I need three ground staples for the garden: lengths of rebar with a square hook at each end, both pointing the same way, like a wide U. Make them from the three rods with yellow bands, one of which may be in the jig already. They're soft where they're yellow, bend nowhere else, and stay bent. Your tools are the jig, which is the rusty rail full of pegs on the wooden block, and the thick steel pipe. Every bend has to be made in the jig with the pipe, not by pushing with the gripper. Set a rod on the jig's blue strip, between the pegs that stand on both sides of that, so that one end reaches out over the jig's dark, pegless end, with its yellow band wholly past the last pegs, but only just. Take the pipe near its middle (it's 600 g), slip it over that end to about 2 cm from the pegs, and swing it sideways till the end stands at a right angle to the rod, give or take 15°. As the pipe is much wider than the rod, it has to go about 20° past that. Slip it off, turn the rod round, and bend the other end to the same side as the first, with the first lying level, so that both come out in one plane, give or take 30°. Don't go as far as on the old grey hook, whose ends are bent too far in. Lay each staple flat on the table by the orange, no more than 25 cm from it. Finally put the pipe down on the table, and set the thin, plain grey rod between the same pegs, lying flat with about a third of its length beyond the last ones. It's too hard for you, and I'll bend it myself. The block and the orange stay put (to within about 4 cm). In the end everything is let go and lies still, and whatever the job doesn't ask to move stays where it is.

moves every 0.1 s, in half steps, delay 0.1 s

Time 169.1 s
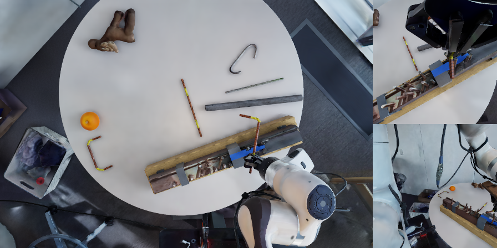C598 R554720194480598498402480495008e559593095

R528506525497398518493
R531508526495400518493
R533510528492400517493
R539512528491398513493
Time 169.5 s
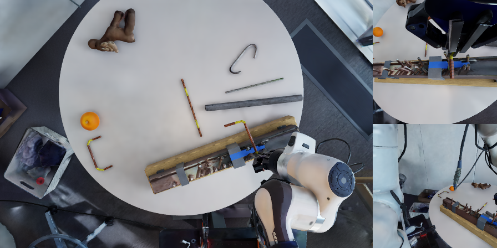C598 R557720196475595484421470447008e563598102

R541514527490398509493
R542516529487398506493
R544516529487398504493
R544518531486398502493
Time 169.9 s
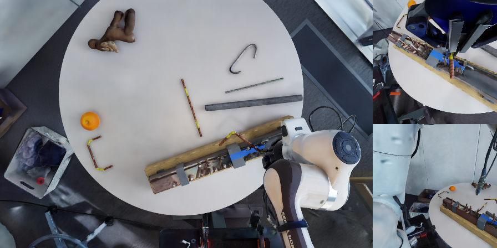C598 R562720197481593468455463419008e567604110

R544518531484398503493
R542520529485404500493
R538522530484408496493
R531522528488420493493
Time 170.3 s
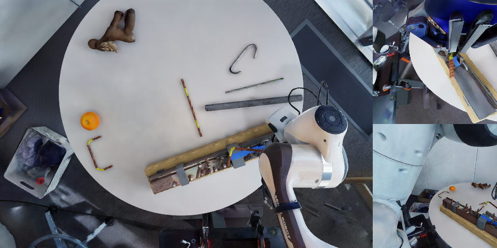C598 R568721199498590456501456410008e568611118

R524522526490432493493
R519518523494448493493
R518514520496460493493
R515508514498474492493
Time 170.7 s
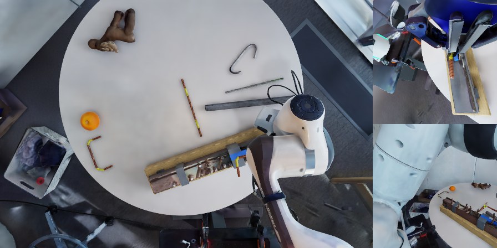C598 R570723201511588454526453416008e567615122

R512506511498484492493
R507504510500492492493
R507506510500494492493
R505506511500496492493
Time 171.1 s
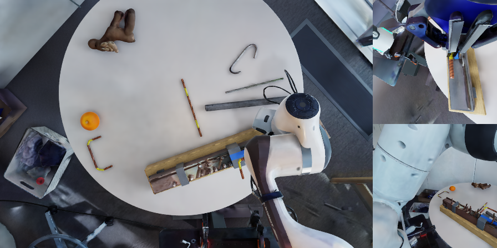C598 R571723201513588454530452417008e566616123

R505508509500496492493
R502508508500496494493
R504506505
R505502503
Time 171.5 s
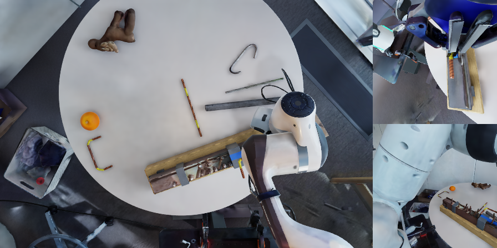C598 R571724202516587454532451419008e566617124

R505500503
R504498501
hold
hold
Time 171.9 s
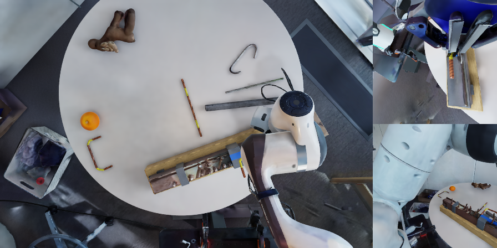C598 R572724202517587454531451418008e565617124

hold
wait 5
R499514498500504500493
R499530496
R500546494
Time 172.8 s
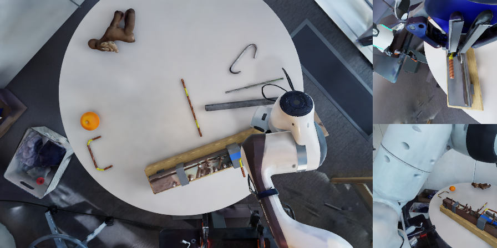C598 R572725202517587454530451418008e566618124

R500558494501504502493
R499550496
R499546496
R499542496
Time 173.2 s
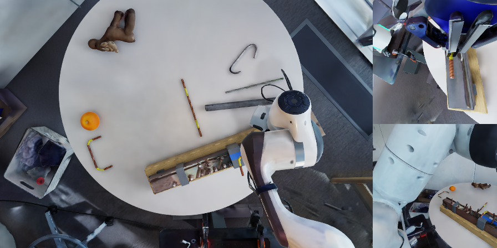C598 R572732201516586452528450418008e566620126

R501538496
R501530496
R501528496
R501526496
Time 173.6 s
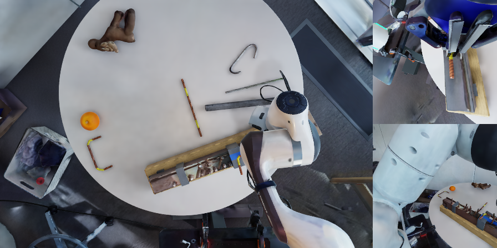C598 R572735200515587452528450418008e567621127

R501528496
R501528496
R503530495
R503526495
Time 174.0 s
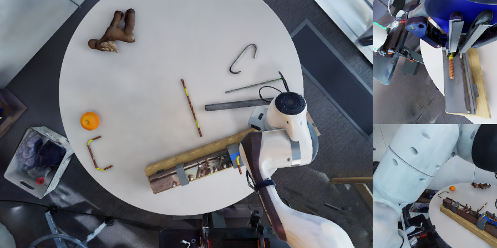C598 R572738200515587452528450418008e567622127

R503520497
R502514499
R502510499
R502508499
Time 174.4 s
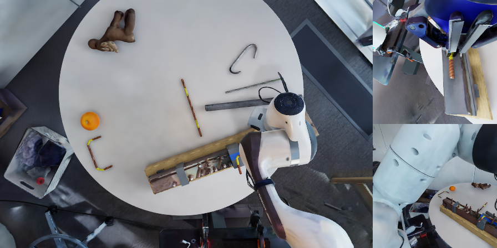C598 R572739200515587452528450418008e567622127

R502508499
R501508498
R501504498
hold
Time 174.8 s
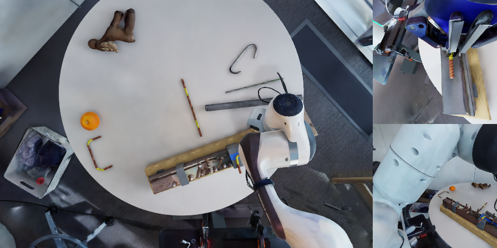C598 R572740200516587453528451418008e567622127

hold
hold
hold
hold
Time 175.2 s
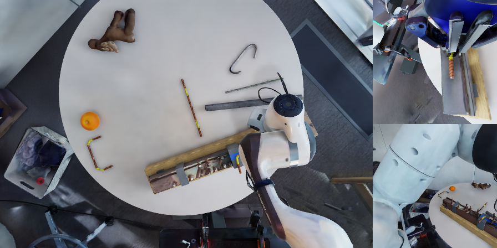C598 R572741200516587454528451417008e567622127

hold
hold
hold
hold
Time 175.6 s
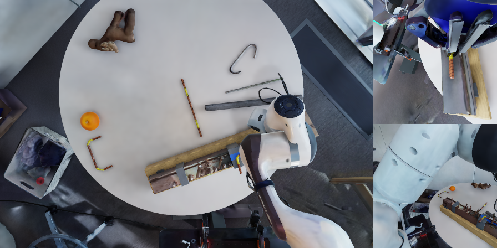C598 R572741200516587454529451417008e567621127

R498498499500500500514
R498498499500500500513
R500498500500500500512
R500498500
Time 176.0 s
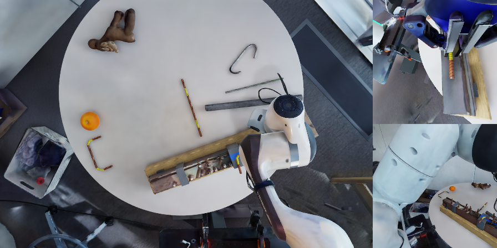C598 R572740200516587454529451417021e567621127

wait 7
R496484509
R494468516
R487464548512504499500
R479466577523510500500
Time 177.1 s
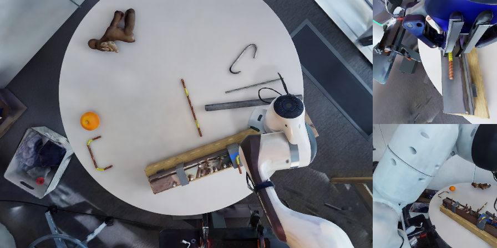C598 R572738201516588456528453416021e567621126

R474488610539514499500
R468510632553518497500
R470534625555518496500
R473550612550516494500
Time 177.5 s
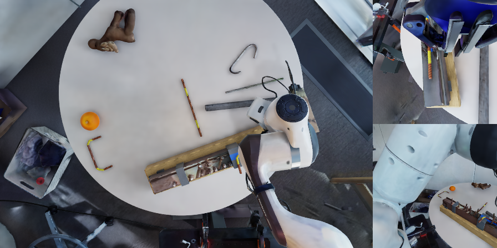C598 R567737221514597481520479404021e566620126

R478558588542512494500
R483562572535510492500
R491552555525508493500
R495542541519506492500
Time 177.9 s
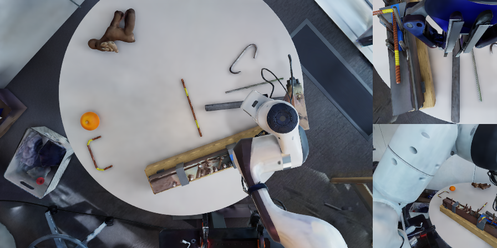C598 R564744231515599498515496401021e565621127

R500528529511504495500
R504520520507502496500
R504514513
R505512511
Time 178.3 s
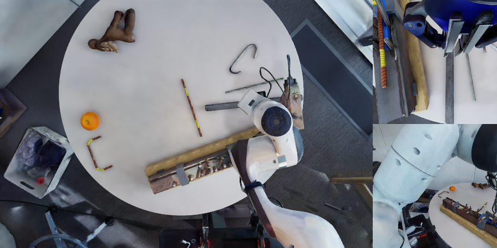C598 R563745233516599502514499401021e565622128

R505512509
R505512509
R504512507
R502510508
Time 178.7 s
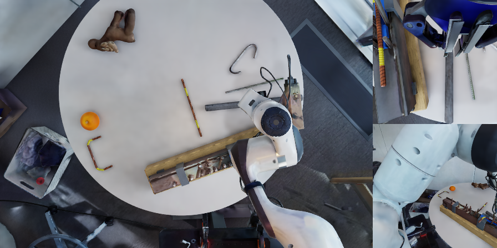C598 R564746233517599502514500401021e564623128

R500506508
R500502508
R500498508
R502498506
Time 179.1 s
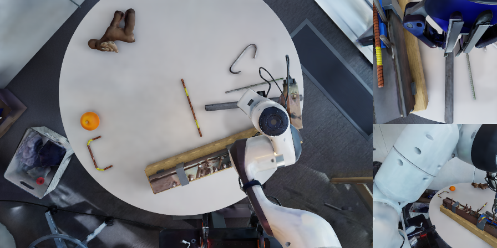C598 R564747233517598502514500401021e564623129

hold
hold
hold
hold
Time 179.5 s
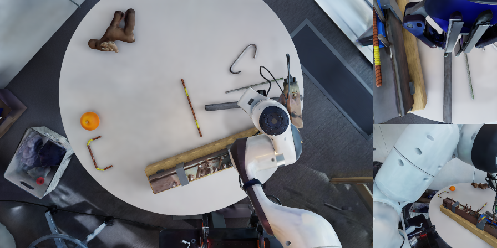C598 R564747234517598503513500401021e564624129

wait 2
R498522501498502501526
R497544505498502501526
R495570510498504501522
R492586515500504500513
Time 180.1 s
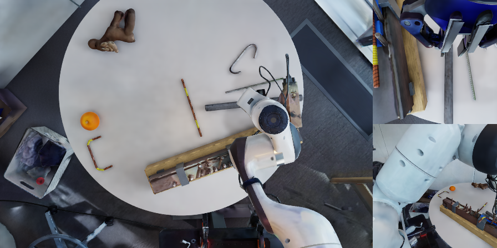C598 R564753234517599501513499401044e564628131

R491588519
R494570521
R495558520
R499546517
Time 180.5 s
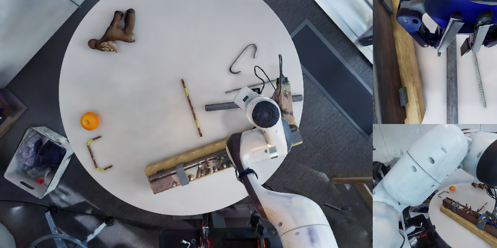C598 R563764235517598500512498401046e563635135

R498538515
R498530513
R497526511
R499522511
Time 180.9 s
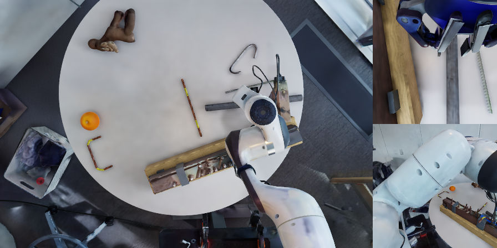C598 R563768235517598500512498401046e563638136

R498522509
R498522509
R498522509
R498520509
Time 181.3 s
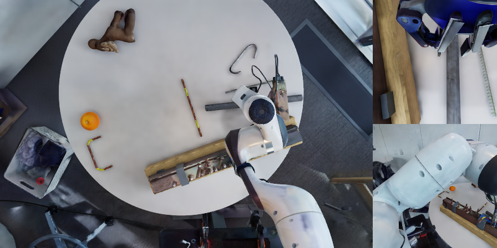C598 R563771235517598500512498401046e563640137

R498514509
R500508508
R500502508
R500500506
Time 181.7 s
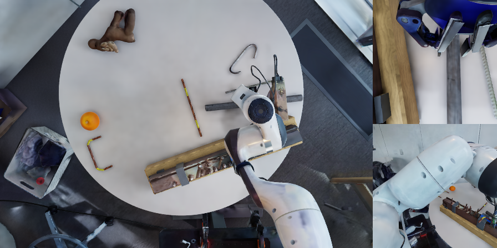C598 R563773235517598500512498401046e563642138

R498500507
R498500507
R499502504
hold
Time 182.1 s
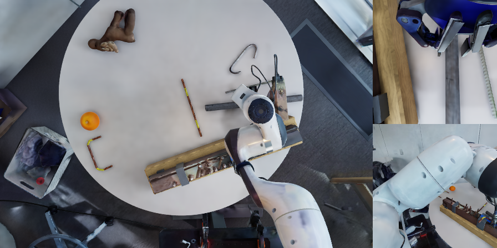C598 R563773236517599501512499401046e563642138

hold
hold
hold
hold
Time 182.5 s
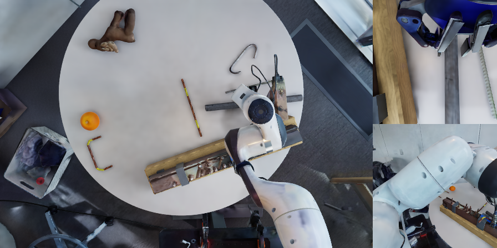C598 R563773236517599502512500401046e563642138

hold
R499498498499502498460
R499498498499502498460
R499498498500502500460
R499498498500500500468
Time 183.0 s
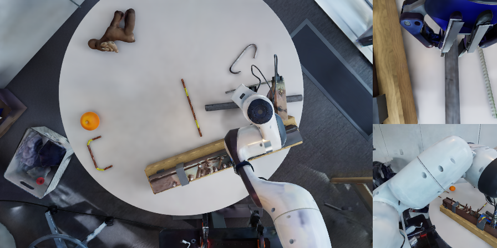C598 R563773236518598502511500401027e563642138

R500498500500500500473
R499498498500500500473
R501498498500500500473
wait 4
R502476499
R504456499
R520418496
R536382494
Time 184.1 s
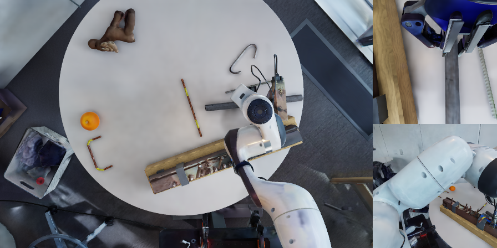C598 R563772237518598502511500401028e563640137

R566358485
R588350474
R600354464495496504490
R602362457493496506490
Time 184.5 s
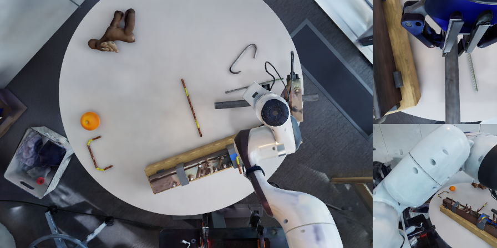C598 R576756238520598504509502400028e567632133

R602374456493494506490
R600382458493492506490
R589402461494490508490
R579420464494488508490
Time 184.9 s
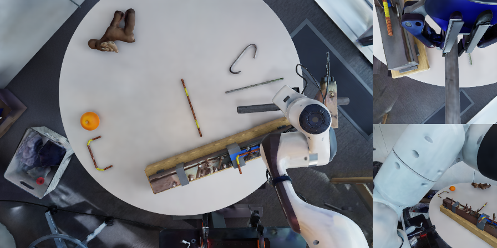C598 R595741235521598503510501400028e574624127

R572432468496486507490
R541448476496488507490
R541454477496486507490
R548456478496484507490
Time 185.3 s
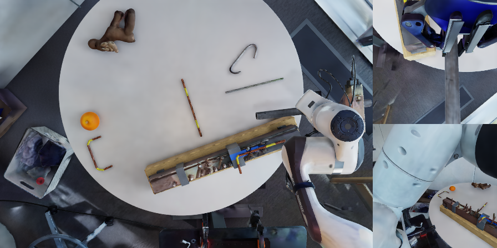C598 R608736232521598503514500401028e579621123

R562456478496482509490
R549458482498486509490
R554458484498486509490
R559456487500484506490
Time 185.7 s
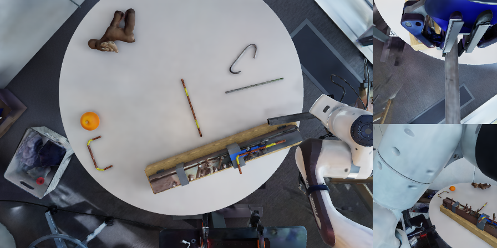C598 R618735229520598503519499402028e582620121

R568456490500482508490
R549458496500484508490
R556458498500484508490
R561458501502484508490
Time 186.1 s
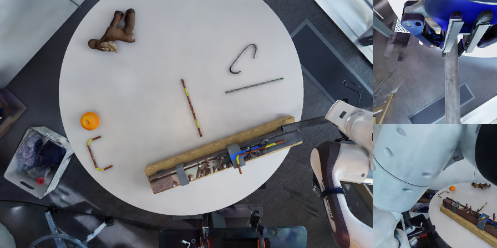C598 R630733226520598503525498403028e586620119

R571460500502482508490
R551464504500486508490
R536490502500486508490
R520512503501486510490
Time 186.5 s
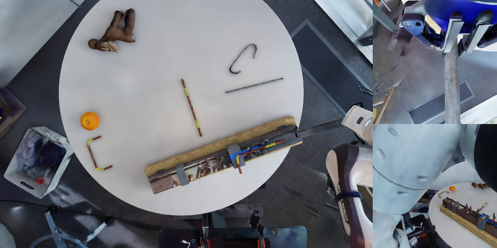C598 R639731224521598504529498404028e589621118

R506516507501488510490
R495518510503490510490
R486514515504492507490
R482510516506492507490
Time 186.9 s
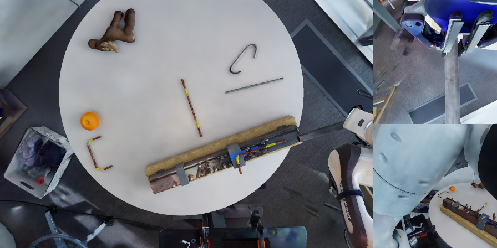C598 R639737222519598503532497405028e591623118

R481504512506494505490
R484498511506494505490
R483494507505494503490
R483492507503496503490
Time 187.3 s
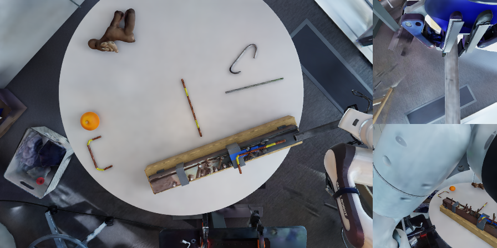C598 R638740222518598504533498406028e591624119

R483492505503496503490
R483494505
R483492507
R486488508
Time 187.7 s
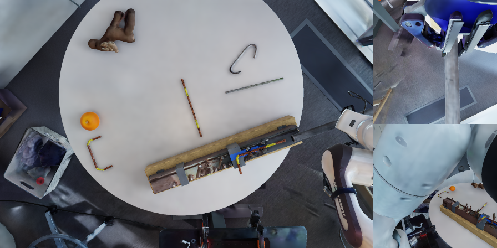C598 R636742222517599504534498406028e591624119

R490484509
R493482510
R493480512
R495482510
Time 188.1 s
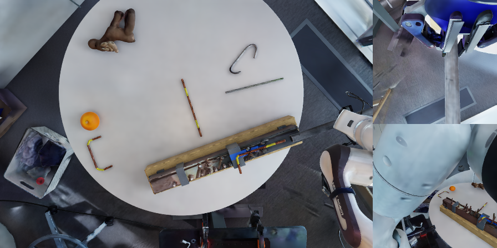C598 R635742222517598505534499406028e591623119

R497482505
R502484501
R504488499
R503494497
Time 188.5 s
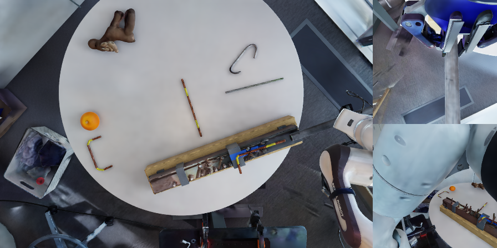C598 R635740224517598506534500406028e591623118

R501500496
R496504495
R494504495
R494504495
